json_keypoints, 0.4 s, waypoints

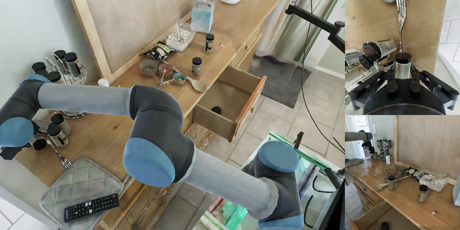R 686 487 337, 22 -38 -90, -4 92 -39, 40. Camera 3 480 1054, 42 -46 -78, -73 -68 0
{"arm": {"points": [659.7, 532.1, 444.9, 687.4, 459.3, 348.8, 685.2, 514.8, 325.0]}}

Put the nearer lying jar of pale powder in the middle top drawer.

{"arm": {"points": [659.5, 551.6, 488.1, 686.8, 497.2, 384.1, 686.0, 516.4, 376.0]}}
